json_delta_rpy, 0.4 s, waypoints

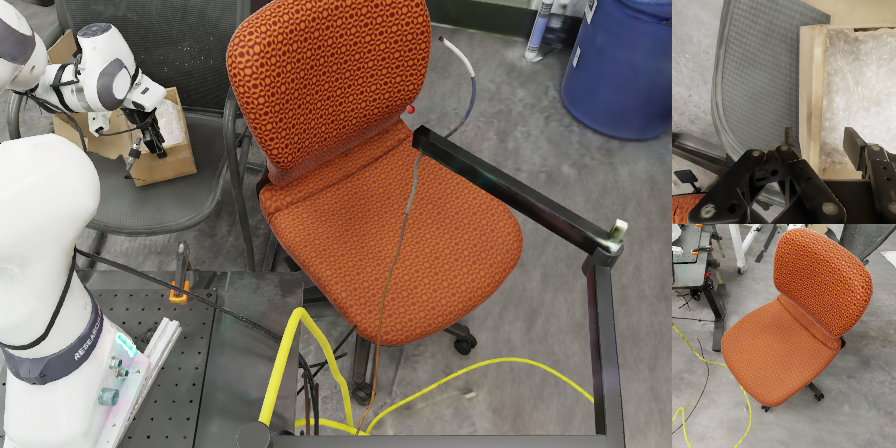R 679 85 572, 5 -13 -99, 96 29 1, 49. Camera -351 -372 1575, 62 1 -78, 1 -100 -1

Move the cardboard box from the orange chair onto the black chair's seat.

{"arm": {"position": {"x": -18.6, "y": -21.6, "z": 118.1}, "rotation": {"roll": 0.1, "pitch": 0.6, "yaw": 0.5}}}
